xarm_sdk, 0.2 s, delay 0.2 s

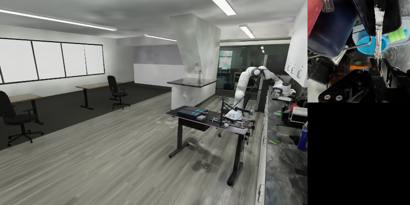R 498 400 226, 17 58 -79, -96 27 -1, 14. Camera 541 -2340 818, -64 72 -27, 75 66 0
arm.set_servo_cartesian([498.2, 399.5, 225.6, -179.4, 37.4, -105.3])
arm.set_gripper_position(139)

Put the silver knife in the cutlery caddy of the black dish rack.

arm.set_servo_cartesian([501.4, 405.6, 220.7, -179.6, 37.9, -105.1])
arm.set_gripper_position(0)
